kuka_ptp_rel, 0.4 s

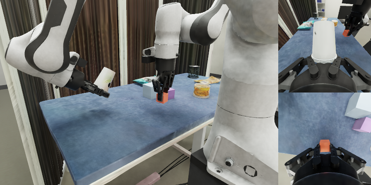R joints 14 29 42 -124 -36 142 18, 314 212 80, 4 -1 -100, 30 -95 3, 29. L joints 37 33 1 -113 -45 101 107, 463 411 87, 5 -83 -56, -100 -7 1, 61. Camera -152 632 302, 79 -52 -32, -55 -84 0

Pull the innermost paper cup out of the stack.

R: PTP_REL {A1 1.42, A2 4.51, A3 -2.15, A4 1.57, A5 -4.14, A6 1.37, A7 1.10}
R: GRIP(29.9)
L: PTP_REL {A1 11.68, A2 4.69, A3 0.19, A4 -5.17, A5 -9.10, A6 -9.09, A7 7.39}
L: GRIP(61.0)
